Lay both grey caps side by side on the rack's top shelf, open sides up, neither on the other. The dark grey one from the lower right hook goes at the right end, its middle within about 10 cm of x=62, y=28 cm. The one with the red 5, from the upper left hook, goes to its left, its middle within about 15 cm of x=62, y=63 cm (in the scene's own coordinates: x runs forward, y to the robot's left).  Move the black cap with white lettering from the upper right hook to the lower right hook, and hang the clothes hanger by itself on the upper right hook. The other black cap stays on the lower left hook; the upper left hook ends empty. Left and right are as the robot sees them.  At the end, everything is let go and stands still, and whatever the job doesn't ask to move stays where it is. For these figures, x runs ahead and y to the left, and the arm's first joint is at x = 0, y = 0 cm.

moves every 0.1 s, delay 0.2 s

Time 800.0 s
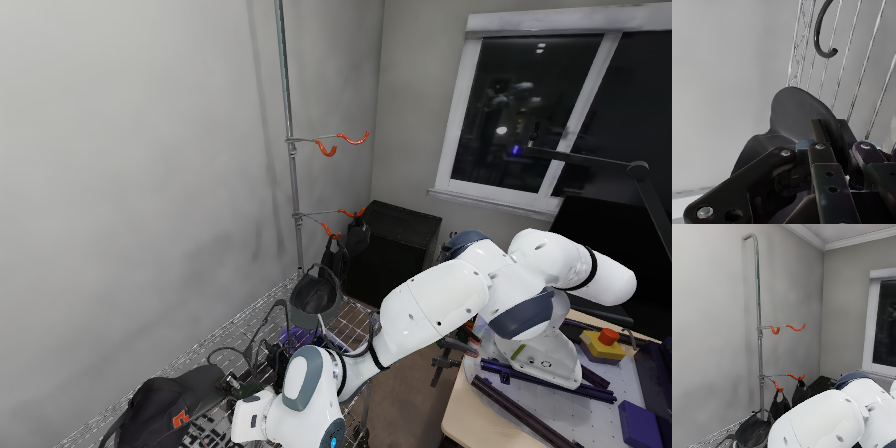C531 R426676349420537548536593488011e573596354

R501499500499501499514
R501499503
R500499504
R500499504
R500499504
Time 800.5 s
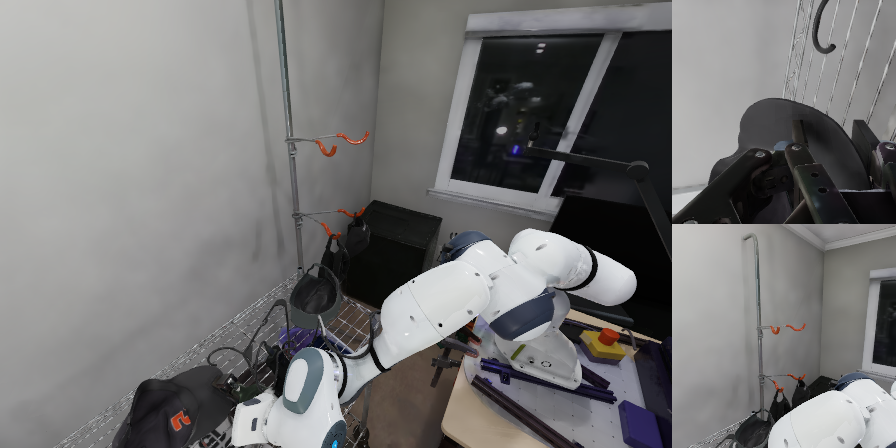C531 R426676348420537547536593489036e573596353

R500498503
R500498502
R500498501
R500498500
hold
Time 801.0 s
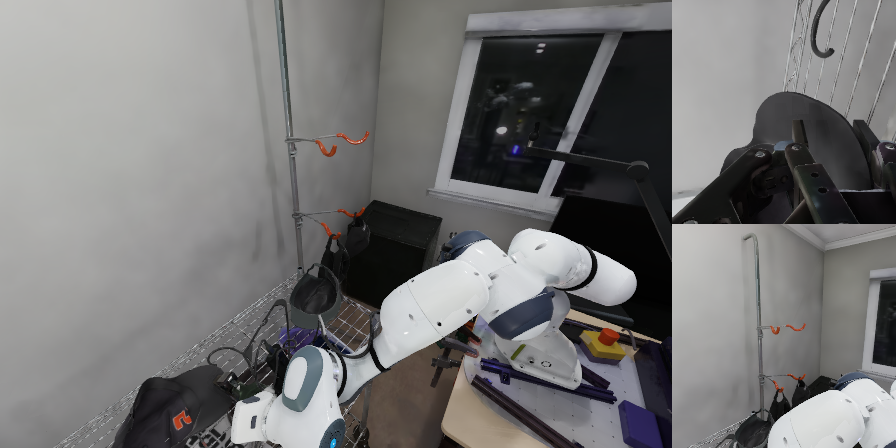C531 R426677349421537548536592488036e573596354

hold
hold
hold
hold
hold
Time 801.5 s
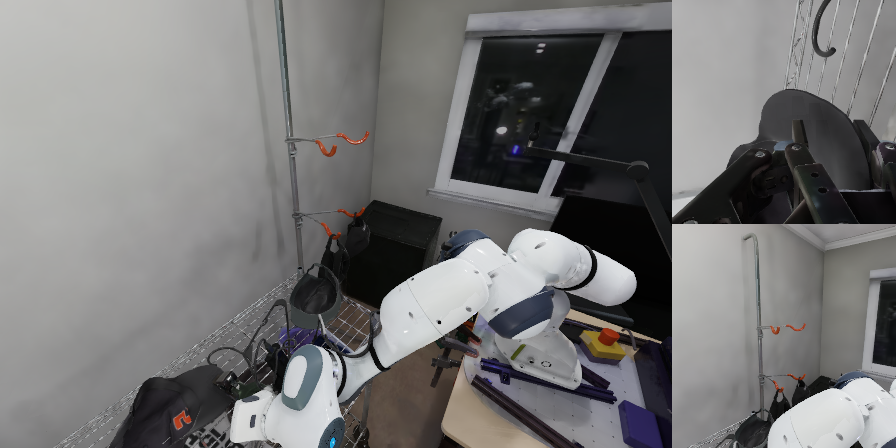C531 R426676349421538548537592488036e573595354

R513495499
R524490498
R537484496497503501500
R546479495495505502500
R542478498488512503500
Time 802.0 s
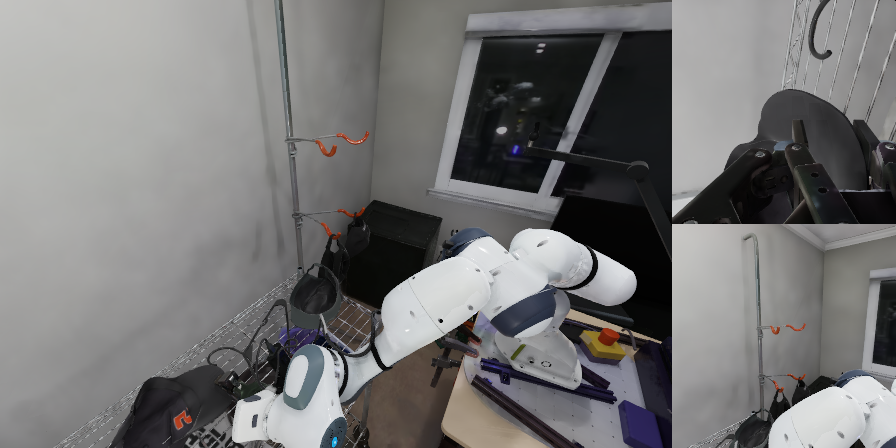C531 R428676349421539548538592487036e574593353

R535481503483518504500
R527485507477524504500
R521489508474528504500
R517492508472530504500
R514494508471530504500
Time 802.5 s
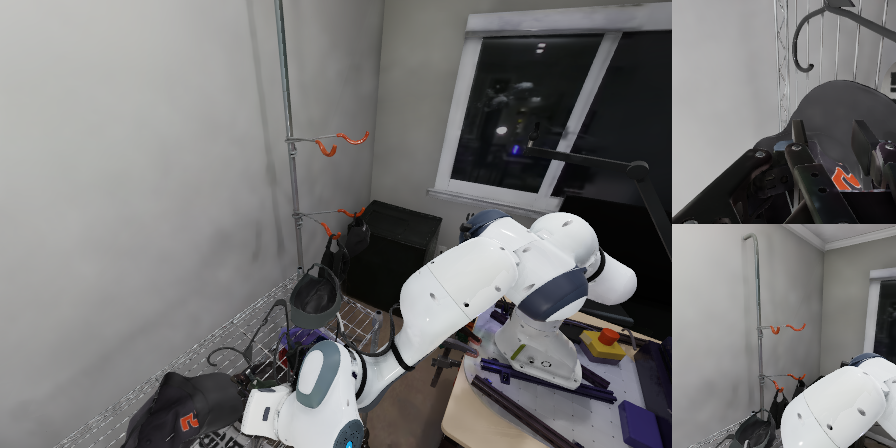C531 R439670347429547553532588464036e580582352

R509494507471530505500
R506494507471531505500
R503496508471532505500
R502497509471532505500
R499500511471532505500
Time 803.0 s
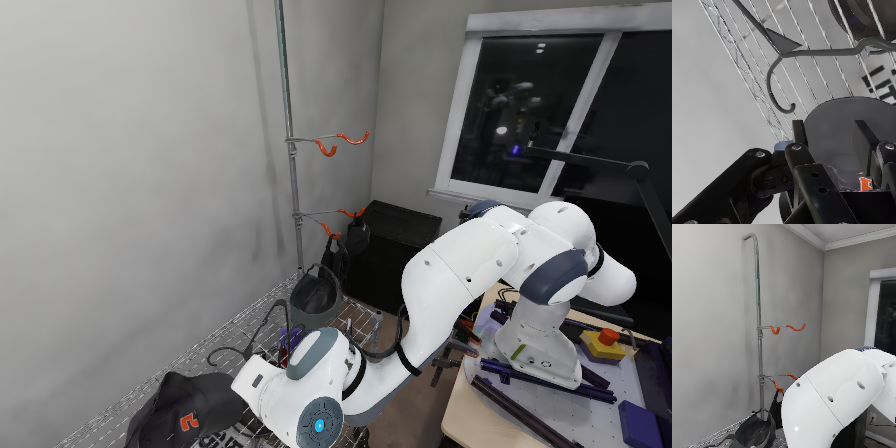C531 R446667348450568554507565424036e579577357

R498503514471532505500
R495507517472533504500
R494510519472533503500
R490515523472533502500
R486519525472533502500
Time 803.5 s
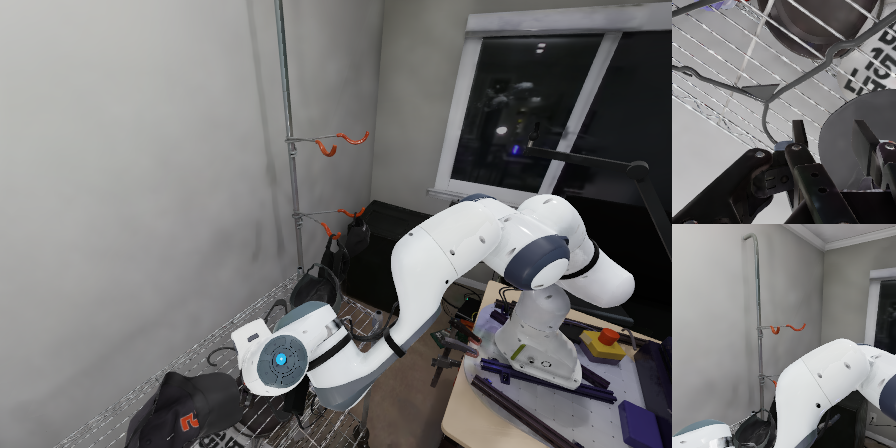C531 R447668352465584542477536410036e577577363

R481525529472533502500
R477531531472533502500
R475533529474531502500
R473533527477528502500
R476528520482523502500
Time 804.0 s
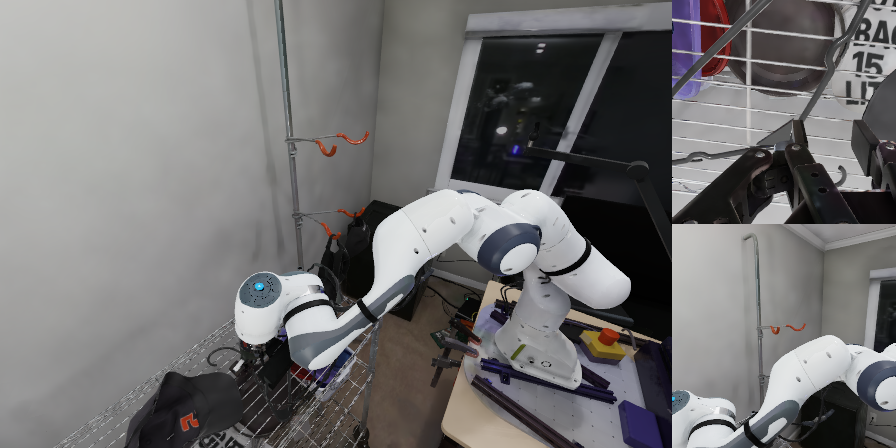C531 R444674363479596517440501420036e572579375

R479523513487518503500
R483516506492512503500
R487512501496508502500
R490509499498506502500
R491508500500505501500
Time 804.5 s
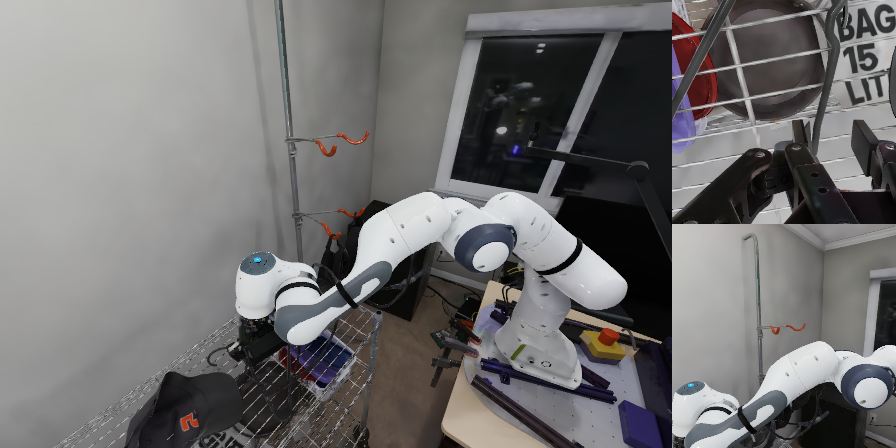C531 R440679369480598504427488433036e568585381

R492509502500505501500
R492509504500504501500
R493509504501504501500
R495507504
R496503503
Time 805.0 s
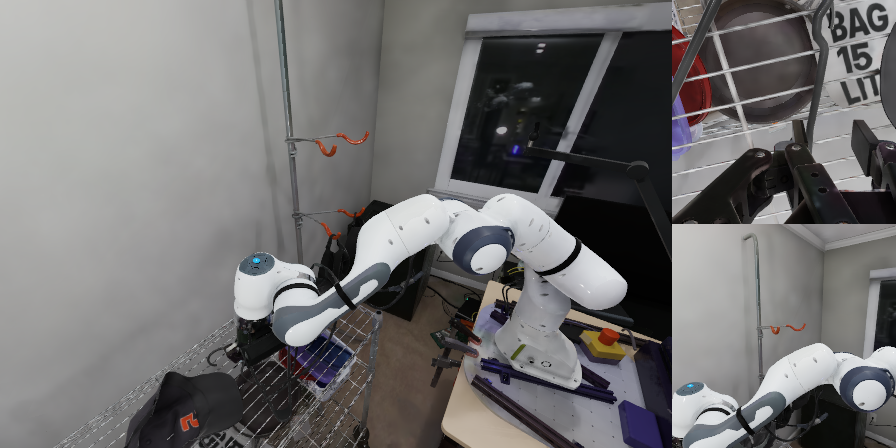C531 R439680368479598504425487435036e568586381

R498500502
R499498500
R501497499
R502498499
R502499500
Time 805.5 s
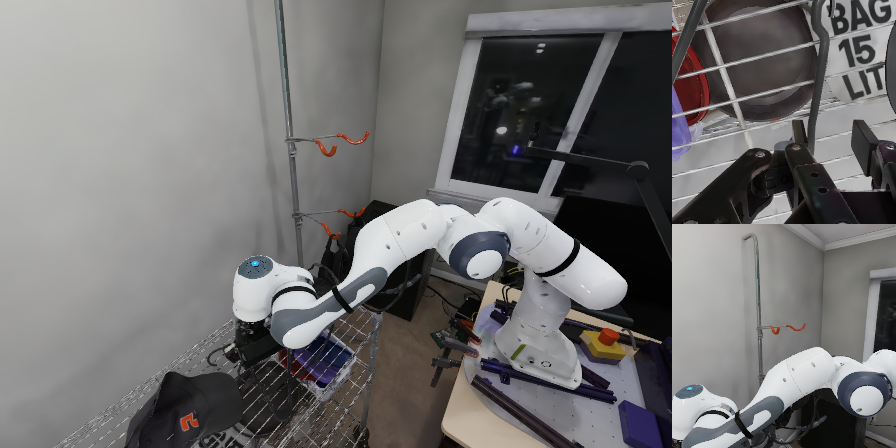C531 R438682369479598505424486437036e567589381

R502500501
R502500501
R502500501
R502500500
R503500500
R506509497500499498495
R509517494500499497495
R509523494500499497500
R508526494500499497500
